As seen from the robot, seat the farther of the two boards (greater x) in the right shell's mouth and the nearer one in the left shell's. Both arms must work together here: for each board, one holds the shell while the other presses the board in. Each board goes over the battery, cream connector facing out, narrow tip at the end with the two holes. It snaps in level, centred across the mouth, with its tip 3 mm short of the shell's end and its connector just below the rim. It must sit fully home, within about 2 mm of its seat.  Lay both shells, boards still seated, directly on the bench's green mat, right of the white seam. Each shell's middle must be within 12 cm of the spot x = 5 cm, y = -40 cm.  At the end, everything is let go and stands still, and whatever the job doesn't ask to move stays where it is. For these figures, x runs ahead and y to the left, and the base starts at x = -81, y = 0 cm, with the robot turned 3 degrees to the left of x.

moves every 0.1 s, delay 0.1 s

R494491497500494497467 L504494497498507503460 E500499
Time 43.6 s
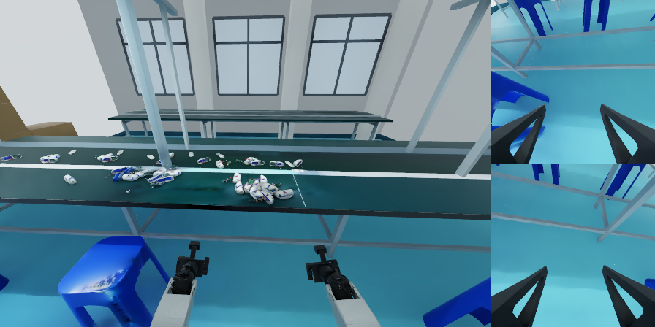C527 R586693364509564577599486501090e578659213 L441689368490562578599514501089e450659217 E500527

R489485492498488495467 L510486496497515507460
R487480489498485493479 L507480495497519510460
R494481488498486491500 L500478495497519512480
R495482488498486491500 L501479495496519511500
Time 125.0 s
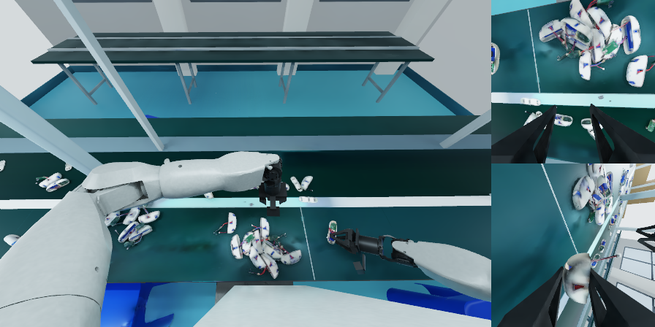C555 R588676283427561531447421531037e670559212 L523654312513598482401514505055e412591293 E500554

R515500498496503494490 L473500508500496500500
R517500499496504493490 L471500507500496499500
R521501497494504491490 L465500509500495498500e470497479
R513498499497503495490 L471501507500496500500e478499483
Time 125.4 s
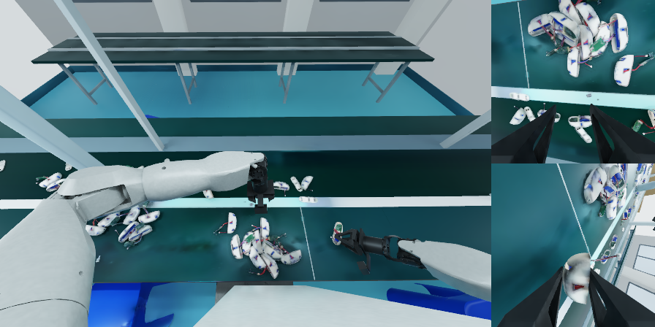C555 R594678282435570530441429539037e671555212 L512655315515597483401515500055e403589289 E500554

R514499500497503495490 L472503506500495500500
R515500500496504494490 L472502506500496499500
R519501499495504492490 L465503507500495499500
R512498500497502495490 L471502507500496501500
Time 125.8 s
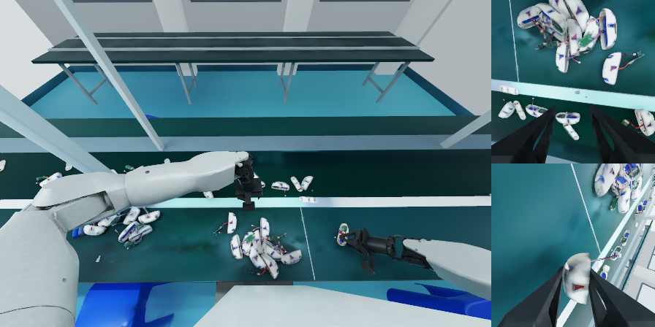C555 R600680282443577529438437546037e671552212 L501656318516597484401516495055e395589283 E500554

R512498501497502495490 L472501508500496500500
R513500500496503494490 L472501508500496499500
R516501499496504493490 L465502510500494499500
R511499500498503496490 L471501507500495500500
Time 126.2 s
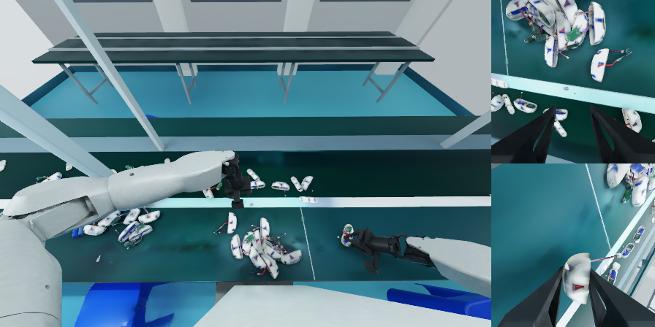C555 R606681281451583526434445551037e671550212 L491658320518597485402516490055e388586278 E500554

R510499501498502496490 L473502506500496500500
R512501500497503495490 L472502508500496499500
R515501500496504493490 L465504510500495499500
R510499501497502496490 L471503509501495500500e487497484
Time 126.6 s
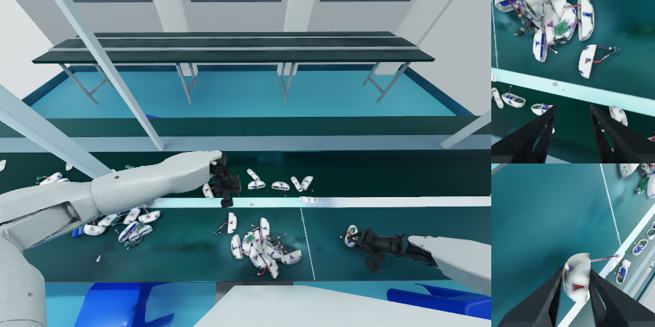C555 R610682281458587524433452556037e672549212 L480660323519597485403517485055e382584272 E500554

R509499501498502497490 L471503508501495500500e488498484
R510501501498502496490 L470505506500495499500
R513503499497503495490 L464506507499495499500
R509501501498502497490 L472504506499496501500
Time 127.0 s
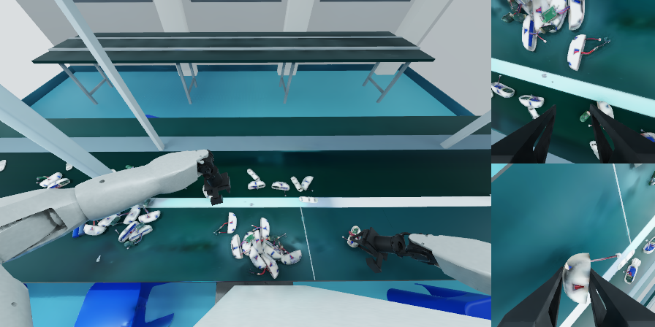C555 R613683280462590522432457559037e672549212 L471661326521597487404518480055e377583267 E500554

R508500502498502497490 L471504507500495501500
R509502501498502496490 L471504508500496499500
R511503500497503495490 L465505508500495499500
R508501500498502497490 L472503507500495501500
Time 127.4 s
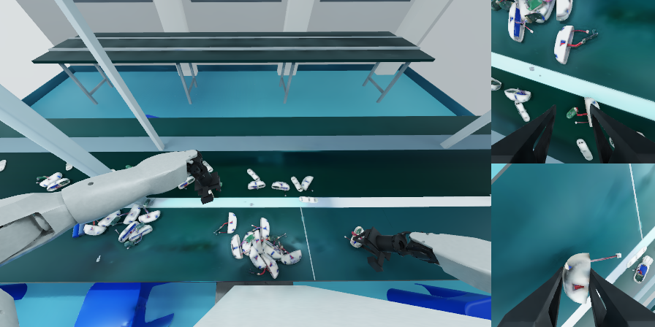C555 R618685280469593519431464563037e672549212 L459665328522597487405518474055e373581262 E500554

R507501501499502497490 L472503508501495500500
R509502501498502496490 L471503509501496499500
R512503501497503495490 L465505509500495499500
R506501502499502498490 L472503507500496501500
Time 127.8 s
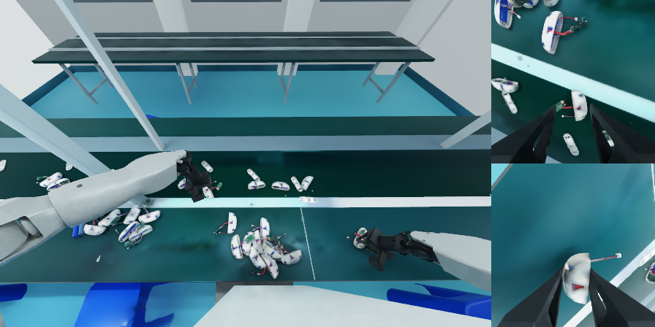C555 R622686279475595517431471566037e672549212 L448667331523597489407519469055e370580258 E500554

R506501501499502498490 L472503507500496501500
R509502500497502496490 L469504509500495499500
R511504500497502495490 L466505510500494498500
R506501502499502498490 L472503507500496500500
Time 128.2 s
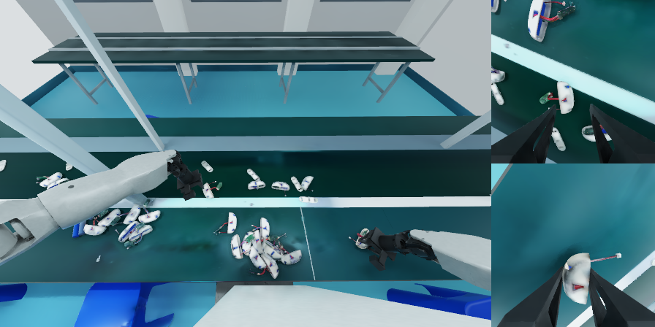C555 R626688279480597514431476569037e671550212 L437670335524596490409519464055e368578256 E500554

R505501501499502498490 L474502505500496501500
R506501500498502497490 L479501506501497500500
R507501500498502497490 L482501506500497499500
R504500502 L482501505500497499500
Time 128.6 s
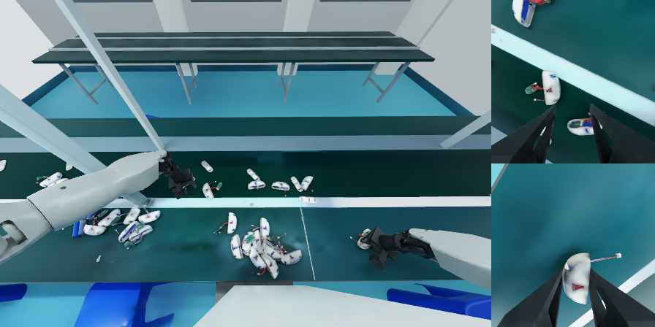C555 R628689279484598512432480571037e671551212 L428672337524597491410519460055e367577253 E500554

R504500501499501498490 L483500505500497500500
R504500501 L487499504
R502500501 L490499503500498500500
L495498503
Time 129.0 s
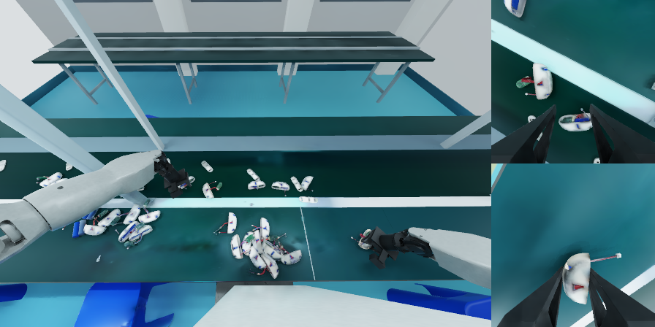C555 R630689279487599511433483572037e671552213 L422673338524597491411518457055e366577253 E500554

R501501501 L499497502
R500504501 L500497501
R499506501 L500497501
R498506500 L500496502
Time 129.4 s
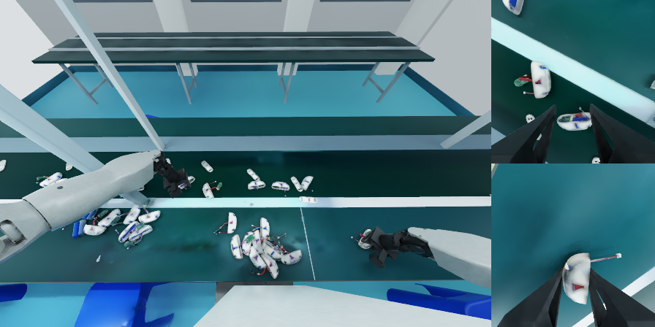C555 R631691279487599511433483572037e671553213 L421674338524597491412518457055e366577253 E500554

R499504499 L500496502
L500497501
L500498500
L500498500
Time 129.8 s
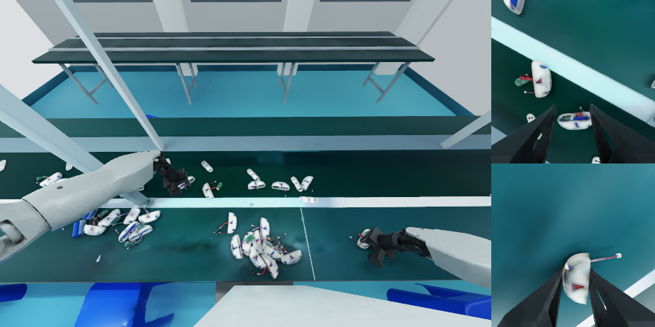C555 R630692280486598511433483572037e671554213 L421673338524597492412518457055e366577253 E500554

L500498500
hold
L500498500
L500498500
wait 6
R500500501500500499521
R500500501500500499521
R500500500500500499519
R499498498
R501498499
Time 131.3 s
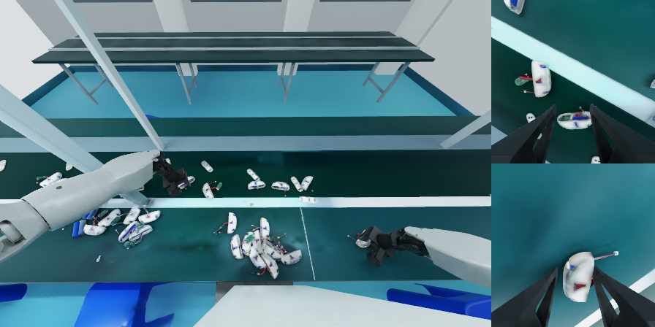C555 R630692281487598511433483572056e671555213 L421673338524597492412519456055e366577252 E500554

R500498499
R500498499
R501490499
R503483498
R503473497
R508465496
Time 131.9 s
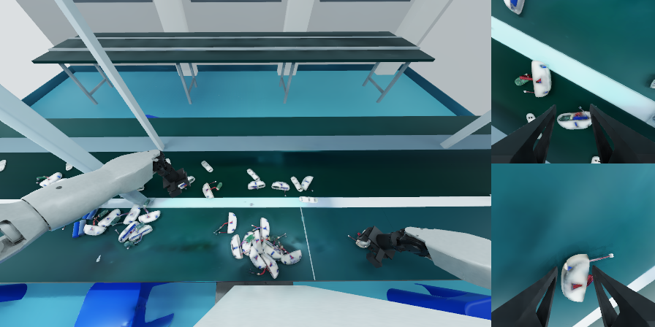C555 R629690280486598511433483572056e671552213 L421673338524597492412519456055e366577252 E500554

R509456496
R508451497
R506466499
R504484502
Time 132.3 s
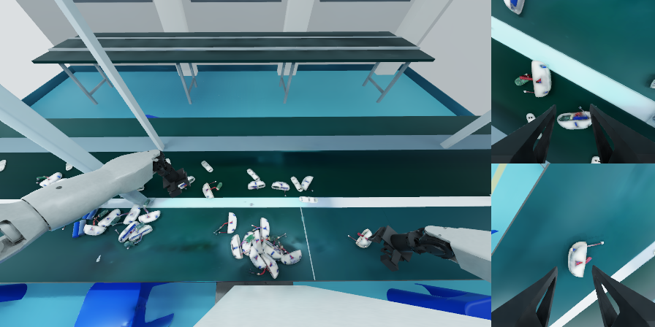C555 R632675277487599510433484572056e672539211 L421673338524597492412519456055e366577252 E500554

R502496501
R496500499
R497499500
R499498500
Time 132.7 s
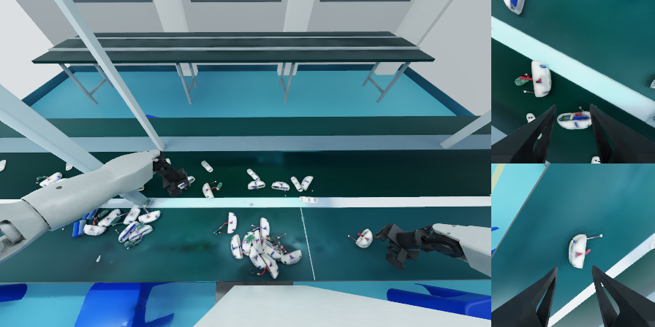C555 R633673278489599511433484572056e672535210 L421673338524597492412519456055e366577252 E500554

R499498500
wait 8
R487497506
R473496512
R462496517500499500500
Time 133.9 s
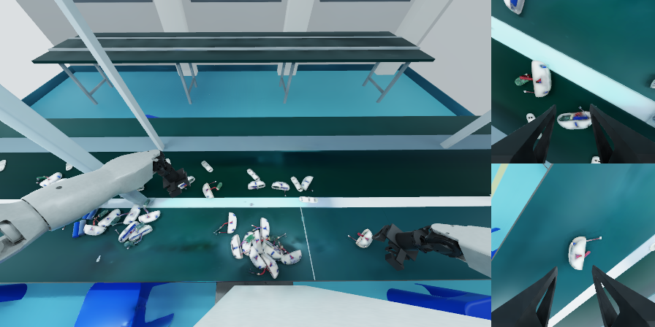C555 R631673278489599510433485572056e672536211 L421673338524597492412519456055e366577252 E500554

R470497514
R472497512500498501500
R471496513
R465496516500499499500
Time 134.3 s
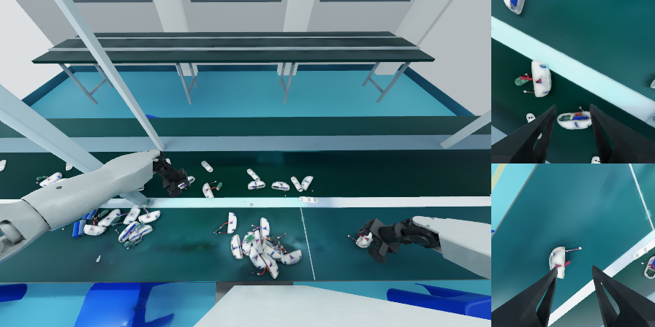C555 R619672282488599508431485571056e672545213 L421673338524597492412519456055e366577252 E500554

R473495516
R470497513501498501500
R470497512
R466496517500499499500
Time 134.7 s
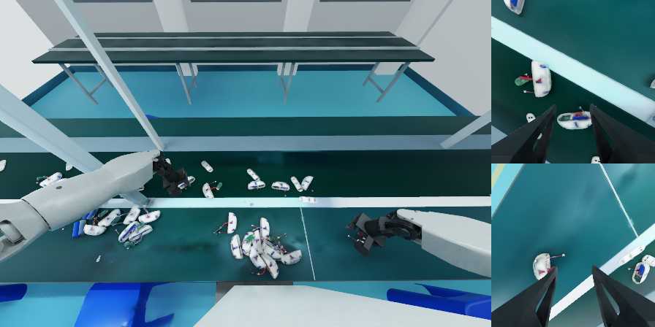C555 R608671287489599508430486570056e671554215 L421673338524597492412519456055e366577252 E500554

R472495516
R469496514501498501500
R469496514
R466496518500499500500
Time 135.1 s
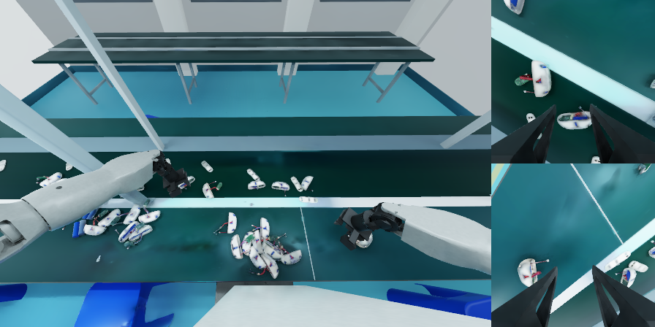C555 R597670292488599507429486569056e669564218 L421673338524597492412519456055e366577252 E500554

R471496515
R470497515501498501500
R470498515
R465497519501499499500
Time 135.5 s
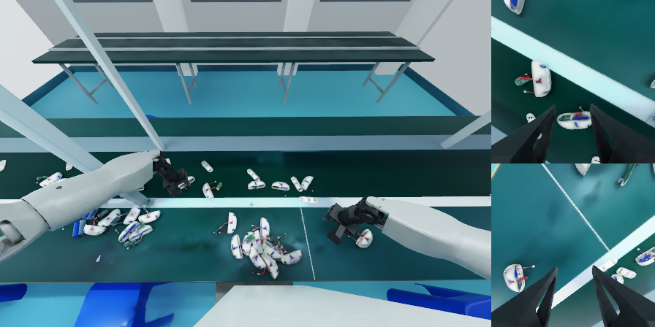C555 R586669296490599505427489568056e665576224 L421673338524597492412519456055e366577252 E500554

R471497516e485531512
R471497514500499500480e483531512
R469500512499499500480
R465502513499499499489
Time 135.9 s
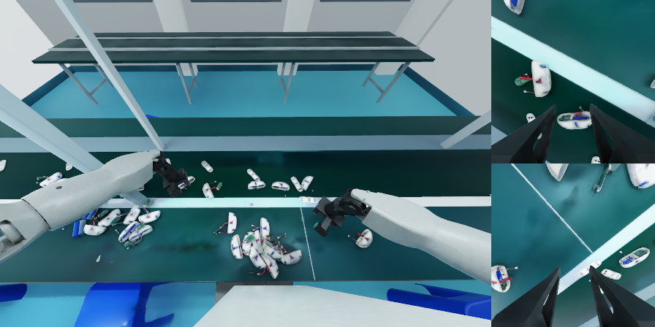C555 R575668302491599506426489567040e659588229 L421673338524597492412519456055e366577252 E500554

R470498514
R470497515501499501500
R470499515500499500500
R467499519500499499500
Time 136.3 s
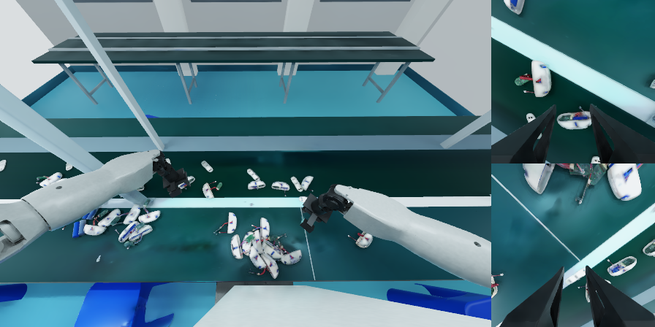C555 R564669306490599505425490566035e652599236 L421673338524597492412519456055e366577252 E500554

R471497515
R470497513
R470498514500499499500
R467499518
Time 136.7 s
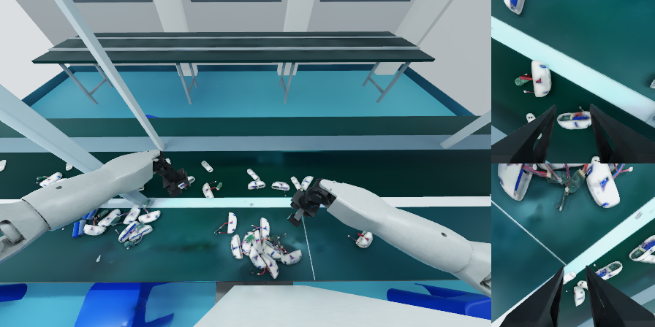C555 R553669310491600504424491564035e643607243 L421673338524597492412519456055e366577252 E500554

R470497516
R469497514501499501500
R469499514500498499500
R467500517
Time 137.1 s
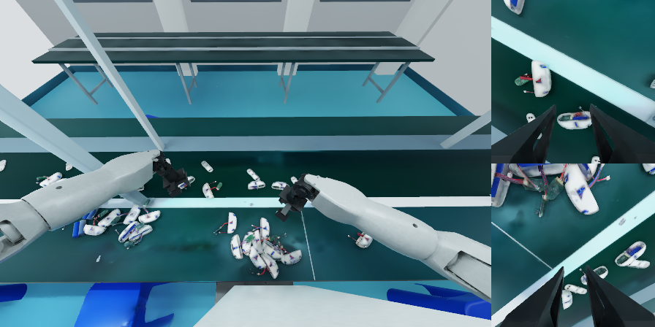C555 R542668315490599504423490563035e635612249 L421673338524597492412519456055e366577252 E500554

R473496515e480501525
R470496514500499501500e480499526
R470497516
R469497522501500499500
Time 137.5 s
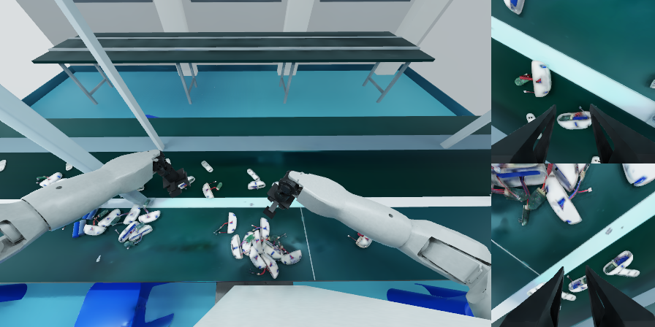C555 R531670319492600502421493562035e625615259 L421673338524597492412519456055e366577252 E500554

R472496515
R469496511500498500500e477496525
R469499513e475494529
R468498520500499498500
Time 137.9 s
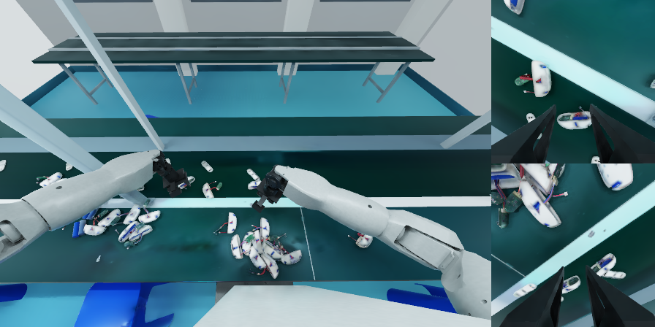C555 R519670323493600501420494560035e615617267 L421673338524597492412519456055e366577252 E500554

R476492520
R471494515
R469498513500499500500e474493523
R466502515499499499500e469490527
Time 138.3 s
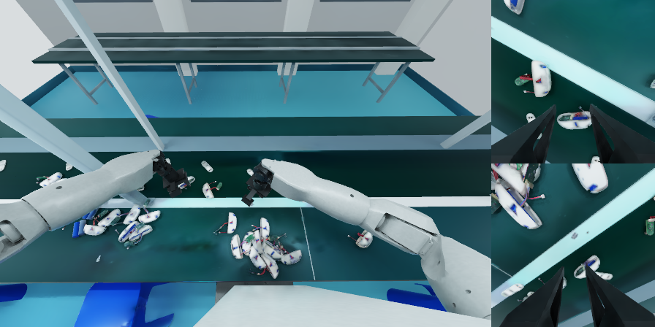C555 R509669330494600502420494559035e606616275 L421673338524597492412519456055e366577252 E500554

R475497515
R471491519501499500500
R468496516
R465500517e465490521
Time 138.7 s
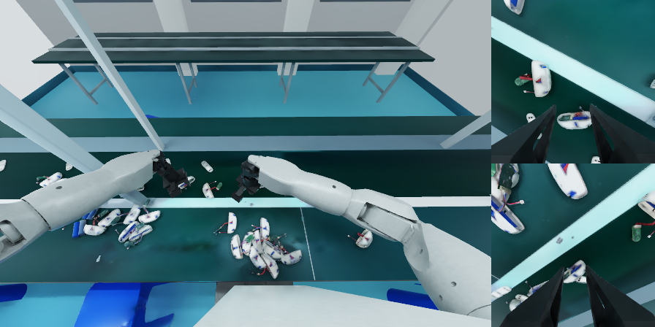C555 R499670334494600501419495558035e597614281 L421673338524597492412519456055e366577252 E500554

R473499510e476488518
R472497512500498500500
R469497518
R465500519500499499500
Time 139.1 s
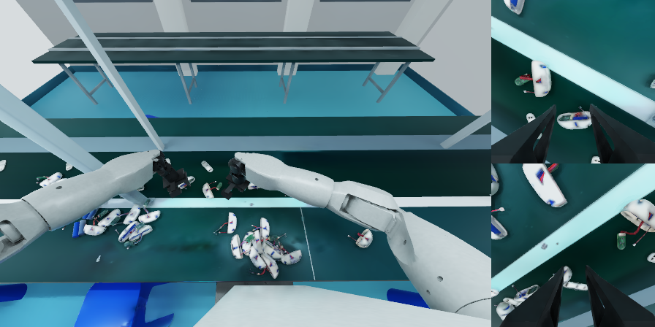C555 R488671337495600499418497557035e586612288 L421673338524597492412519456055e366577252 E500554

R474499511
R470500510e471489512
R469506512500498500500e467488512
R470507518
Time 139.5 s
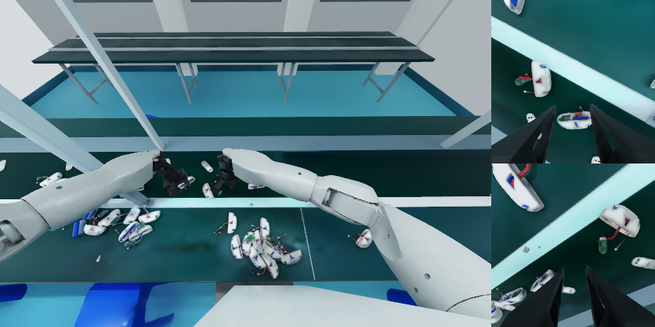C555 R477672342495600498417497556035e574610291 L421673338524597492412519456055e366577252 E500554

R476502514
R477502509501499500500
R480505507
R484507508
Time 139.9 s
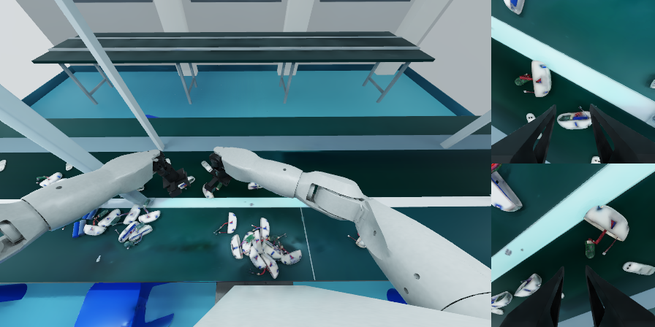C555 R467676347496600498417498555035e562608294 L421673338524597492412519456055e366577252 E500554

R487505506500499499500
R490504505e484492504
R491502505
R493499506
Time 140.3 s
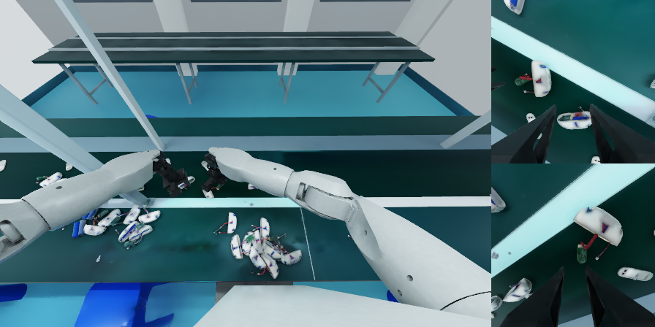C555 R463679349497600498416499554035e556607294 L421673338524597492412519456055e366577252 E500554

R493500506
R493501505
R493501504
R495500503
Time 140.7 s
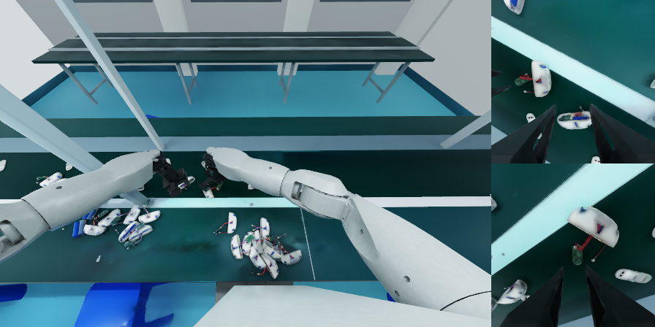C555 R461681350498600498416499554035e552606294 L421673338524597492412519456055e366577252 E500554

R497499502
R499498502
R500498502
R500498502
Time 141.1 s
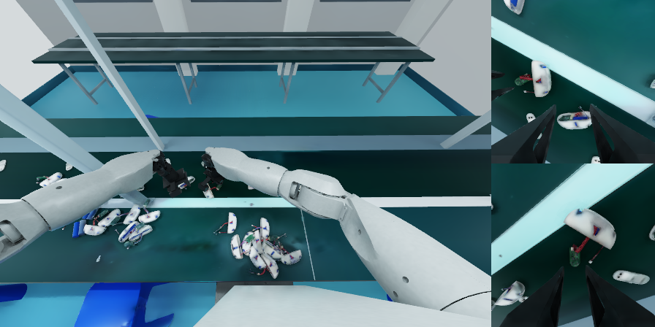C555 R460681351497600498416499554035e550606294 L421673338524597492412519456055e366577252 E500554

R500498502
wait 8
R499507499
R499515499501499500500
R500517499
